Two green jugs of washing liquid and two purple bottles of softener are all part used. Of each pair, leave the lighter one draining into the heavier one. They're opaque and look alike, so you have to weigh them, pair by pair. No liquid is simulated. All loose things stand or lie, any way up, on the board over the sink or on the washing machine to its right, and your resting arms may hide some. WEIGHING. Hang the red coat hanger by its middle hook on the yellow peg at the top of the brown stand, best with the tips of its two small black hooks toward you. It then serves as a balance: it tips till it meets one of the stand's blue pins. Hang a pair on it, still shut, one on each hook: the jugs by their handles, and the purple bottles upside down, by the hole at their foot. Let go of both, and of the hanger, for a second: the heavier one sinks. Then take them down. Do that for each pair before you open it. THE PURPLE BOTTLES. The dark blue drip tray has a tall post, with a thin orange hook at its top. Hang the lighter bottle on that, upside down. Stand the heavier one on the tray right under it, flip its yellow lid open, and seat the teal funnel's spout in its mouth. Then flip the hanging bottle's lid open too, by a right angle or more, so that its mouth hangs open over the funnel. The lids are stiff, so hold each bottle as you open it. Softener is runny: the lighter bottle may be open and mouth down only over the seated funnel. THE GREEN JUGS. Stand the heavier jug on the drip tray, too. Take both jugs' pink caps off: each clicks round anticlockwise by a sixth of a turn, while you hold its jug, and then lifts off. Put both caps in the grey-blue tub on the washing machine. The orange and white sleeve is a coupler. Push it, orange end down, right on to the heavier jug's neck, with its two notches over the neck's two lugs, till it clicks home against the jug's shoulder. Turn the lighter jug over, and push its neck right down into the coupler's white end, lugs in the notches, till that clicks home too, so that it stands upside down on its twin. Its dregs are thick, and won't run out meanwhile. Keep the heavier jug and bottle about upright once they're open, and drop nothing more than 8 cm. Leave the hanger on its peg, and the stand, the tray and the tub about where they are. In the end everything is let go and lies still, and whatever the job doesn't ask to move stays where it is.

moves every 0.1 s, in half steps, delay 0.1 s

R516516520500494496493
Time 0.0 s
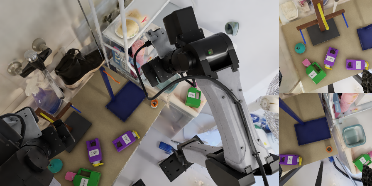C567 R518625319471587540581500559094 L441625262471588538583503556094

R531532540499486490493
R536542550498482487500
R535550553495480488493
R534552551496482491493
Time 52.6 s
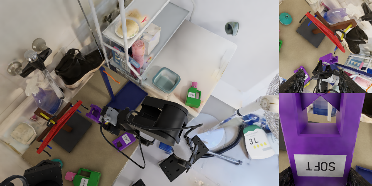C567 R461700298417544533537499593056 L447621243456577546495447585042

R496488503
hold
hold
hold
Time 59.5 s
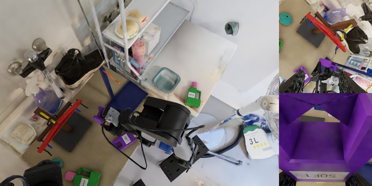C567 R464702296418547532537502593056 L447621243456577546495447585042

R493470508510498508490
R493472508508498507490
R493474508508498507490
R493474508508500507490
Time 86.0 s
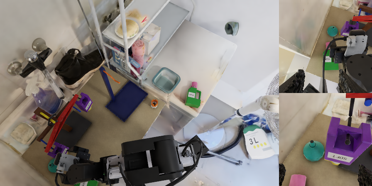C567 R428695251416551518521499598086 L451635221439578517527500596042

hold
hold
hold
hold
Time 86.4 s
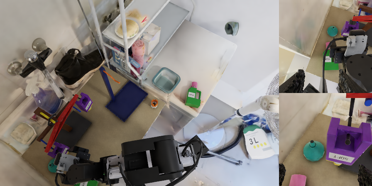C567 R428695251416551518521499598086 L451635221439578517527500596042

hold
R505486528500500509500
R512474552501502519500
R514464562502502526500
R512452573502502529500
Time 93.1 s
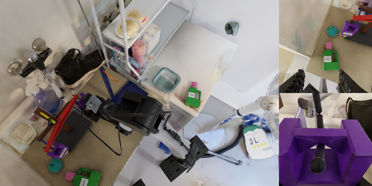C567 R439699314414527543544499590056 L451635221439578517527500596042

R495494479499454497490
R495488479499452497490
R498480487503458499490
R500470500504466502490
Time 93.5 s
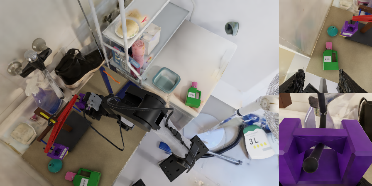C567 R438698314408528529530500595056 L451635221439578517527500596042

R507470499504476502490
R513472493502484501490
R517476486502488501490
R518476485502492501490
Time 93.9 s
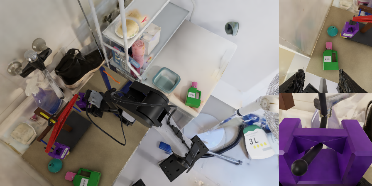C567 R439698315406527520521500598056 L451635221439578517527500596042

R517476486504492502490
R513476489504494502490
R508474490504494502490
R508476490503494504490
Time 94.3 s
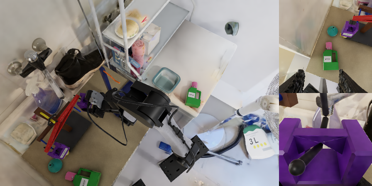C567 R440698314406528519520500598056 L451635221439578517527500596042

R508476490503494504490
R508474490503494504490
R504476493503494504490
R500476496504496505490
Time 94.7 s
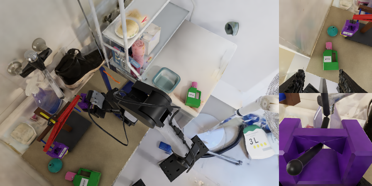C567 R441697313406529518519501598056 L451635221439578517527500596042

R496482498504496505490
R496490498
R498494499
R499494502
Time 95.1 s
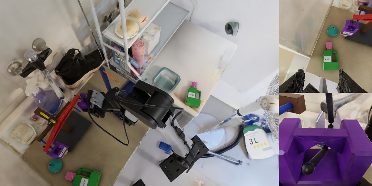C567 R441695313405527516517500599056 L451635221439578517527500596042

R499496502
R499496502
R499496502
R499496502
R499496502
R499496502
R499496502
R499496502
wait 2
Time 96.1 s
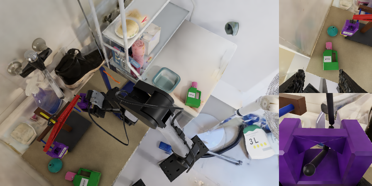C567 R441695313405527516517499599056 L451635221439578517527500596042

hold
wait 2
R508494498
R516490495
R524488490
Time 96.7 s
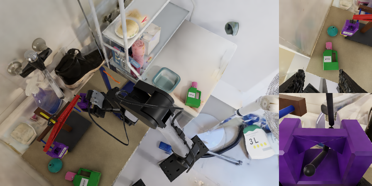C567 R441695313405527516517499599056 L451635221439578517527500596042

R524488486
R516490488
R515496490
R516496493
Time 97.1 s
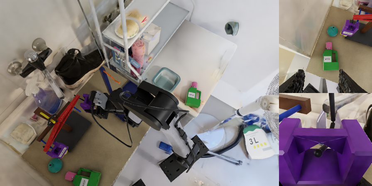C567 R445693311405527517518499598056 L451635221439578516527500596042

R519496495
R519496495
R517494494
R516496493
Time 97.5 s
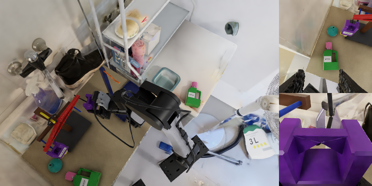C567 R448694311405527518519500598056 L451635221439578517527500596042

R514496492
R507496492
R503496495
R500496496
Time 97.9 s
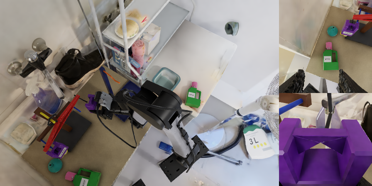C567 R450693311405527518518500598056 L451635221439578516527500596042

R500498496
R500498496
R498498495
R500498496
R500500496
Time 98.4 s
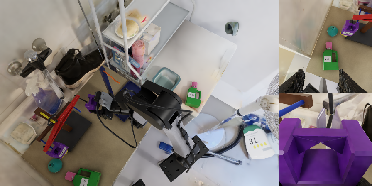C567 R450693310405526517517499598056 L451635221439578516527500596042

hold
hold
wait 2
R520514488497502494490
R539526478492504489490
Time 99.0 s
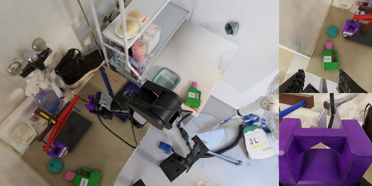C567 R451693310405527517517499599056 L451635221439578516527500596042

R556524476490508481490
R561512481489512478490
R566490493488518475490
R574486498487524470490
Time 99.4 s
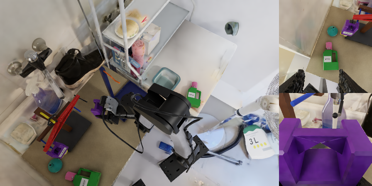C567 R458693305407532516518502598056 L451635221439578516527500596042

R583486507485532469490
R590490511483536468490
R595500509482538467490
R599506507478538465490
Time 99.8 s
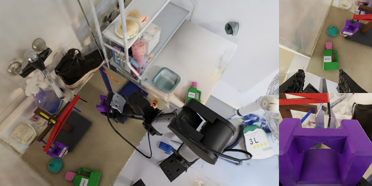C567 R469678305411535528530499595056 L451635221439578516527500596042

R603510500477536467490
R604514493474536468490
R604504493478538474490
R600490496479538479490
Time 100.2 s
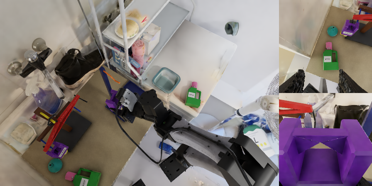C567 R480668305416537539541498591056 L451635221439578516527500596042

R599466502486540488490
R595444509490542492490
R558460518490534492490
R528486524487526491490
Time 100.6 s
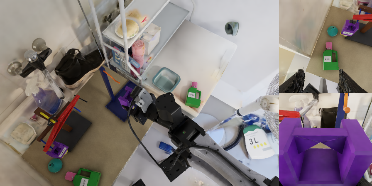C567 R494654304422532554556496583056 L451635221439578516527500596042

R507518524484518487490
R502528526483516486490
R498512524489514491490
R494498524493512496490
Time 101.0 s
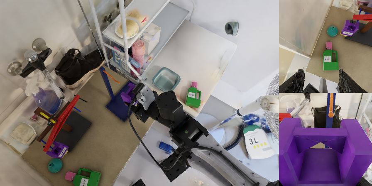C567 R495657307427539556560498580056 L451635221439578516527500596042

R489492524495510497490
R490488522496510498490
R491480520499510502490
R495478518501508503490
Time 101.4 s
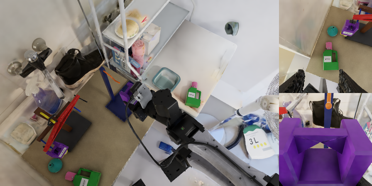C567 R494659308429543555561498579056 L451635221439578516527500596042

R496480516501508503490
R496480516501508503490
R496480516501508503490
R497484514501508503490
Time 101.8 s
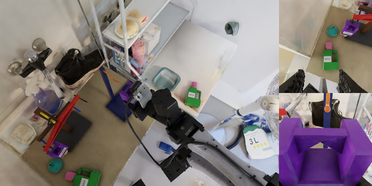C567 R494659308429543556562498579056 L451635221439578516527500596042

R498490508
R500496504
hold
hold
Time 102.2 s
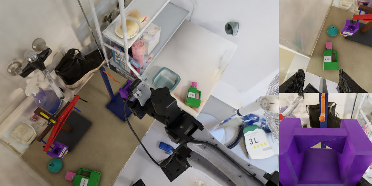C567 R493657310430542558564499577056 L451635221439578516527500596042

hold
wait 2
R491498509
R481492517502498501490
R475492520
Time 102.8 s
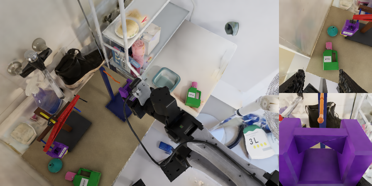C567 R492656311431542559564499577056 L451635221439578516527500596042

R473492520
R475494516502498501490
R475486516
R481480514
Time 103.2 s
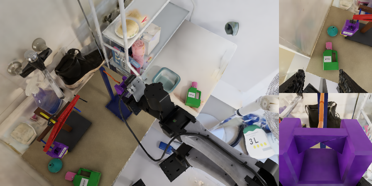C567 R489658314431543558563499577056 L451635221439578516527500596042

R490480510506500506490
R485490515504500505490
R475500520
R471512523
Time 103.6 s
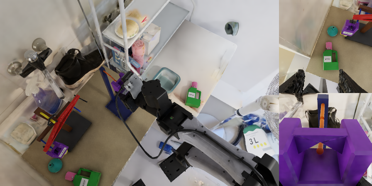C567 R486655316430541558563498577056 L451635221439578516527500596042

R473512520
R480508516
R487500511
R493502508502500501490
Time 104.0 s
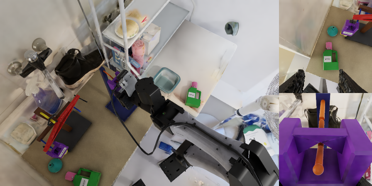C567 R482659319430542558563499578056 L451635221439578516527500596042

R495506504
R496514503
R496520503
R499522502498500499490
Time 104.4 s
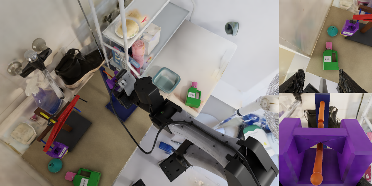C567 R481659320430541558563498577056 L451635221439578516527500596042

R500522500
R504522497
R505522496
R505522496
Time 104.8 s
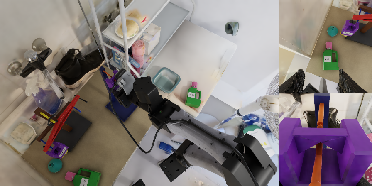C567 R481659320430540558563498577056 L451635221439578516527500596042

R506522494
R506524494
R506522494
R506520494
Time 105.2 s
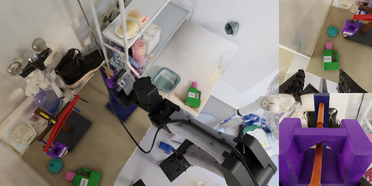C567 R481660320430541558563498577056 L451635221439578516527500596042

R504514497
R501508498
R501504498
R501504498
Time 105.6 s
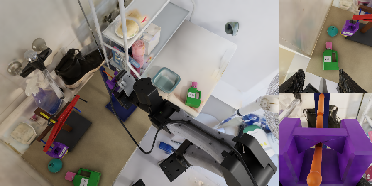C567 R481661320430541558563499577056 L451635221439578516527500596042

R501504498
R501504498
R501504498
R501504498
R501504498
R501504498
R501504498
R501504498
R501504498
R501504498
R501504498
R501504498
R501504498
R501504498
R501504498499500497527 L476514514503500506511
R502504501499500497527 L453526527506502515511
R502502501499500497523 L431536538508502523506
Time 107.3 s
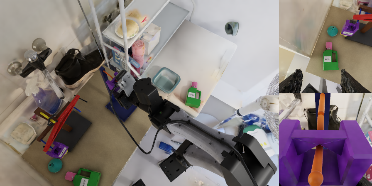C567 R481661320430542558563499578081 L450638223440578518528500596052

L437516527507498524500
R503506499 L439514532508498527511
R503506499497500496500 L442520539509500525511
R504510497 L444540547508504523507
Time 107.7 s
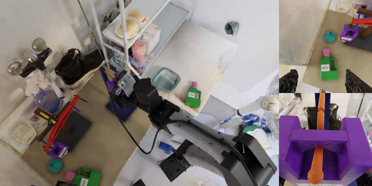C567 R481662319430543558563499578082 L444645227436575520531500595060

R508504493 L443544549508504523512
R512496491 L440540551511502526511
R516490488 L441534552512502527506
R517480486 L441532554514502528510
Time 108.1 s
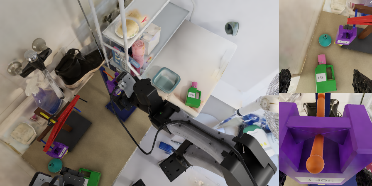C567 R482664319431545557563499578082 L439657234435572524536501593074

R518474487 L441532557515502531510
R517478489 L447524551514500528506
R517482489 L452530554513500526500
R516484488504500502500 L454532555515500527500
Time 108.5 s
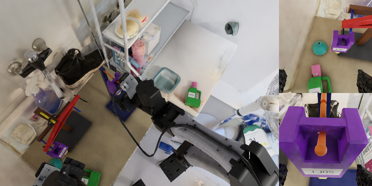C567 R484661317431545557563499578082 L435667240431566528539502592084

R515486490 L462526548515500522500
R515484490 L470530545515502522500
R516482491 L473528549517502523500
R513482493 L479520543513502521500
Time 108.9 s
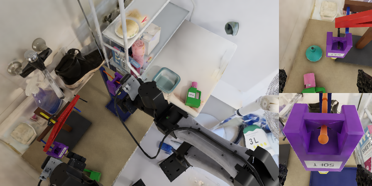C567 R486660315431544557563499578082 L432678247428561533542502591084

R514484492 L480520539514500519500
R514486492 L479514539518500526500
R515486490 L481512535520500527500
R516484493 L480506532520500529500
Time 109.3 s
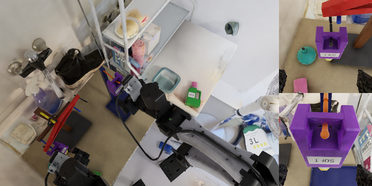C567 R487659313431544557563499578082 L432688251427559535545502589084

R515484494 L481496526521498528500
R512484495504500502500 L485488524521500528500
R511484497 L487476520519500524500
R508484498 L482476520515500518500
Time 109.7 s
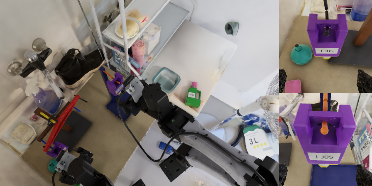C567 R488658313431544557563499577082 L432694253425554537545502589084

R507486499 L479478521513500514500
R504488500 L481490517507500508500
R504486500 L482494515506500506500
R504486500 L481490517506502506500
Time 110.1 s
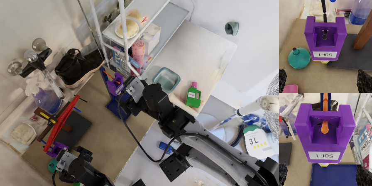C567 R489658312431544557563499577082 L431695254424553538545501589084

R504488502 L479490521506502506500
R502492501 L479486522506504506500
L479480522507504508500
L481474522509504509500
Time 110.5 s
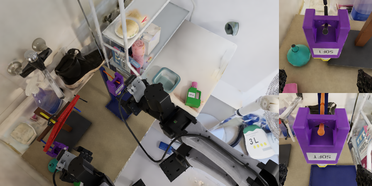C567 R489657313431543558564499577082 L430697254425555537545501589084

L485476519509502509500
L486478517507502508500
L487480516507502508500
L487480516505502507500
